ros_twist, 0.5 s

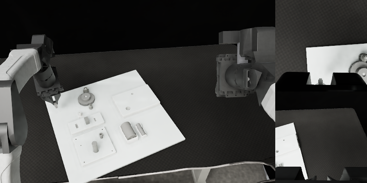R 338 -254 228, 76 0 -65, -1 -100 -1, 23. L 483 251 57, 36 9 -93, 29 -96 2, 7. Camera -114 1 711, 69 -4 -72, -6 -100 0

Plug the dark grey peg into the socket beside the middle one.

right_twist: {linear: {x: 0.000, y: 0.000, z: 0.000}, angular: {x: 0.00, y: 0.00, z: 0.00}}
right_gripper: {position: 0.023}
left_twist: {linear: {x: -0.083, y: -0.078, z: -0.008}, angular: {x: -0.01, y: 0.15, z: 0.11}}
left_gripper: {position: 0.000}
